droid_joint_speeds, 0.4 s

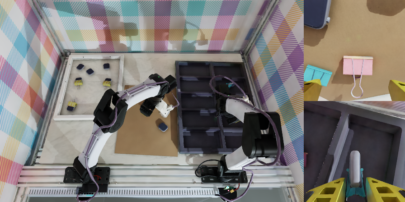R joints 2 89 45 -35 39 73, 275 -402 65, 17 -62 -77, -97 -26 0, 21. L joints -46 131 109 -70 -16 76, 334 25 56, 16 22 -96, -84 54 -2, 76. Camera -167 10 960, 51 0 -86, 0 -100 -1

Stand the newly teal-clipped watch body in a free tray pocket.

[0.00, 0.09, -0.08, 0.14, -0.01, 0.00, 0.91, 0.01, 0.07, -0.03, 0.03, 0.00, 0.00, 0.19]
